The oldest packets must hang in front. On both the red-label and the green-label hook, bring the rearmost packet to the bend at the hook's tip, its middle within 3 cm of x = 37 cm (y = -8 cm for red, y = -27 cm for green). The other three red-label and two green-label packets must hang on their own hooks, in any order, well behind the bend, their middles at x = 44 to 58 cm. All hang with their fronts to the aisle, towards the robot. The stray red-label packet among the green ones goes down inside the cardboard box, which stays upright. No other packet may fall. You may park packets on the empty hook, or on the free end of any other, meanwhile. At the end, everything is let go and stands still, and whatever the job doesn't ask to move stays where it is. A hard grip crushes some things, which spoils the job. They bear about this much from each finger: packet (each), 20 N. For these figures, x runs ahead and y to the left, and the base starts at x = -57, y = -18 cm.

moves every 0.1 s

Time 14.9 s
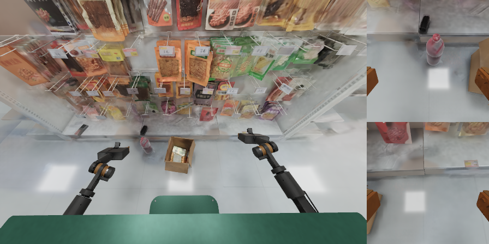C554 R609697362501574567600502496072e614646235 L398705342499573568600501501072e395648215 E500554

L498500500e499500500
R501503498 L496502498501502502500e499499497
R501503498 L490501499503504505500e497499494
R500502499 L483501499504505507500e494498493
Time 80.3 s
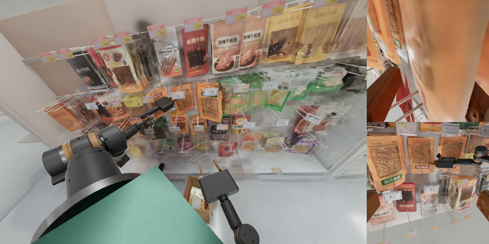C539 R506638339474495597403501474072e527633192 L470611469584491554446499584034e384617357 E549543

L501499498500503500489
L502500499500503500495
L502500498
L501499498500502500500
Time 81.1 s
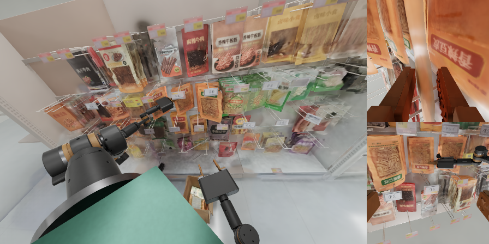C539 R506638339474495597403501474072e527633192 L471611467588491547453500588015e383614360 E549543

L502499499
L502499499500502500500
L502499498
L501500500500501500491
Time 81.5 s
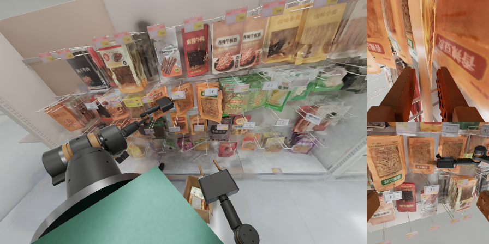C539 R506638339474495597403501474072e527633192 L472611467589491545455500589011e384613361 E549543

L500501500500501500491
hold
hold
hold
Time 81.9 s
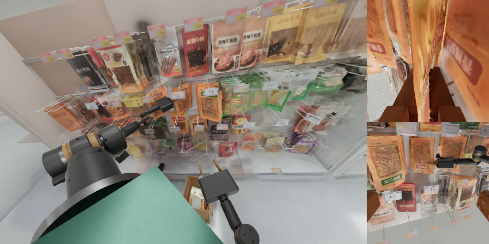C539 R506638339474495597403501474072e527633192 L472611467589491544456500590005e384613361 E549543

hold
hold
hold
hold
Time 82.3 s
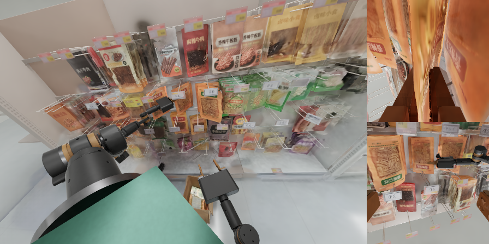C539 R506638339474495597403501474072e527633192 L472611467589491544456500590004e384613361 E549543

hold
hold
L499498494500503500500
L498497488500505500500
L498497488500505500500
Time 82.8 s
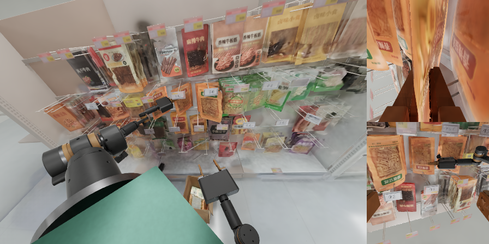C539 R506638339474495597403501474072e527633192 L472610464591491539460500592004e382611361 E549543

L498497487500506500500
L498498488500506500500
L498499487500506500500
L498499487499505500500
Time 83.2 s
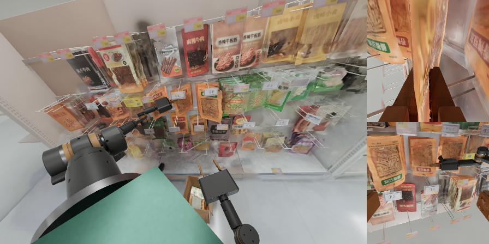C539 R506638339474495597403501474072e527633192 L471609458595491531469500595004e380609362 E549543

L497499487498505501500
L497499486498506501500
L498499489498505500500
L499499489496504500500
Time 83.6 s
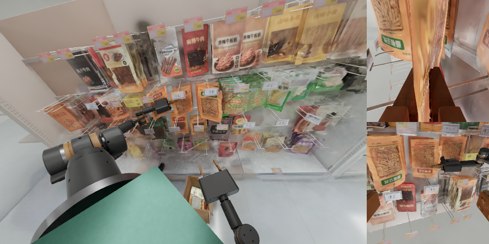C539 R506638339474495597403501474072e527633192 L470609452597492524477504597004e377607362 E549543

L499498487494504500500
L498498486493504500500
L499499492496502500500
L499499492496503501500
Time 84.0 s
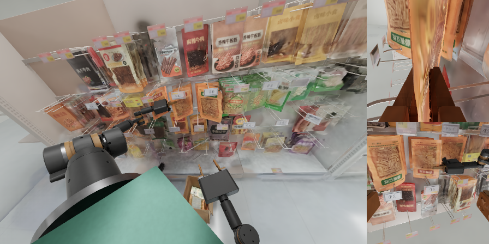C539 R507638339474495597403501474072e527633192 L470608448598494519481512598004e374605361 E549543

L498498488494504500500
L498498486493504500500
L499499487493504500500
L499499487493505500500
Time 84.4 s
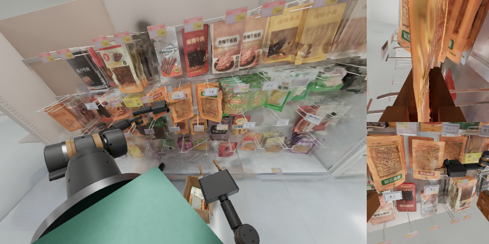C539 R506638339474495597403501474072e527633192 L469607442599496513488522597004e371602360 E549543

L498498487493506499500
L498498487493505499500
L498498487493505499500
L499498486493506499500
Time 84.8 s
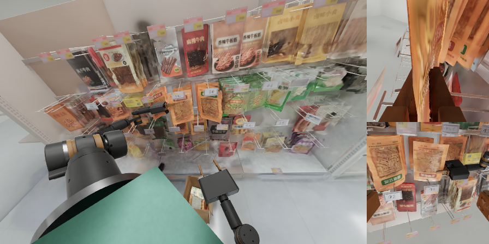C539 R506638339474495597403501474072e527633192 L468606436600495505497532595004e369600360 E549543

L499498488493505499500
L499499487497507498500
L498500486499509496500
L499499488500509496500
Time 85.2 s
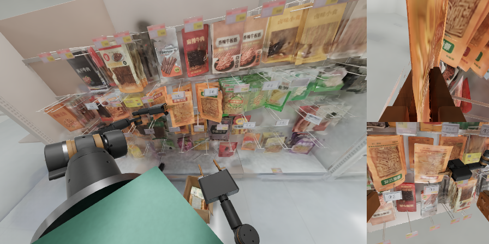C539 R506638339474495597403501474072e527633192 L468605430600491495507537593004e370599362 E549543

L500497489500504498500
L500494489
L499496491
L499498493
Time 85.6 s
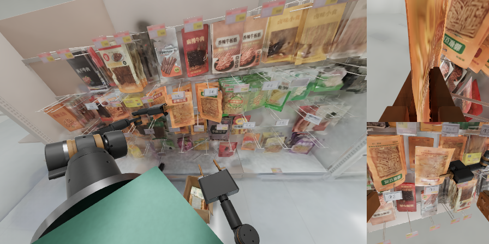C539 R507638339474495597403501474072e527633192 L468603426599490491512536592004e369599361 E549543

L499496491
L499498489
L499500489
L499504493
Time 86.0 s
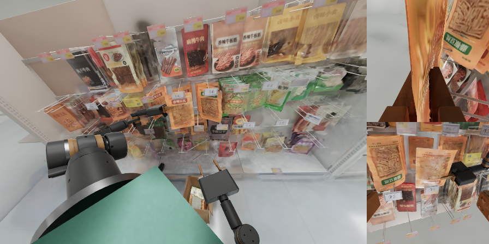C539 R506638339474495597403501474072e527633192 L467603422599490491512536592004e367600357 E549543

L499508497
L500507498
L500507497
L499508497
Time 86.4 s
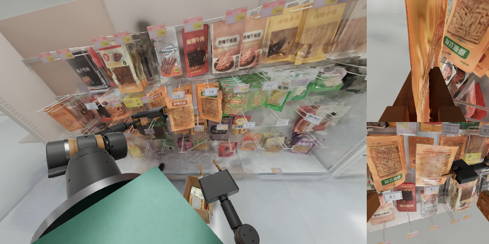C539 R507638339474495597403501474072e527633192 L467606421599490492511537592004e367601356 E549543

L499508498
L500508499
L500507499
L499506499
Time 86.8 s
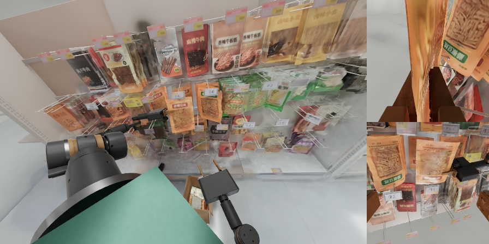C539 R507638339474495597403501474072e527633192 L467610420599490492512537592004e367603356 E549543

L499505499
L500505499
L500504499
L500504499
